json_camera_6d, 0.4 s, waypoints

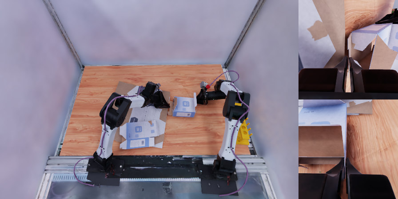R 298 10 1080, -95 10 29, 11 -77 63, 2. L 123 41 1068, 78 10 62, 61 -36 -71, 4. Camera 953, -2 -53 -85
{"right": {"position": [0.298, 0.010, 1.080], "rotation": [-0.290, -0.630, -0.721, 0.110, -0.770, 0.628], "gripper": 0.002}, "left": {"position": [0.123, 0.041, 1.068], "rotation": [-0.159, -0.927, 0.340, 0.609, -0.363, -0.705], "gripper": 0.004}}

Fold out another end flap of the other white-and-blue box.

{"right": {"position": [0.296, 0.011, 1.080], "rotation": [-0.290, -0.630, -0.721, 0.108, -0.770, 0.629], "gripper": 0.000}, "left": {"position": [0.137, 0.040, 1.057], "rotation": [-0.135, -0.929, 0.344, 0.600, -0.352, -0.718], "gripper": 0.000}}
